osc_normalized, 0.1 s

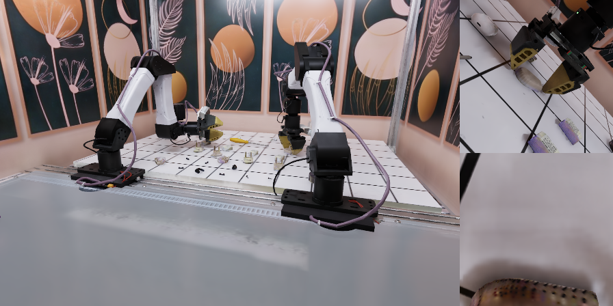R 438 -169 15, 0 0 -100, -86 -51 0, 73. L 405 112 84, 32 -95 -1, -67 -23 71, 65. Camera -599 -283 295, 91 32 -28, 33 -94 0

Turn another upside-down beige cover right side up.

[0.000, 0.000, 0.000, 0.000, 0.000, 0.000, 0.33, 0.000, 0.000, 0.000, 0.000, 0.000, 0.000, -0.39]
